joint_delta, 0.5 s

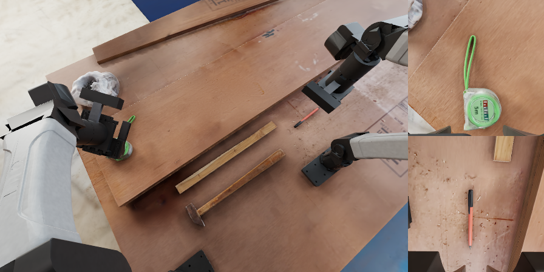R joints -16 70 52 -72 0 -109, 177 -395 93, 0 -1 -100, 100 6 0, 28. L joints -4 111 93 -54 9 45, 410 274 87, 28 -17 -94, -75 -65 -11, 74. Camera 120 132 584, 31 -21 -93, -56 -83 0

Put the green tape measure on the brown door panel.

R500500500500500500502 L501502487510511487500
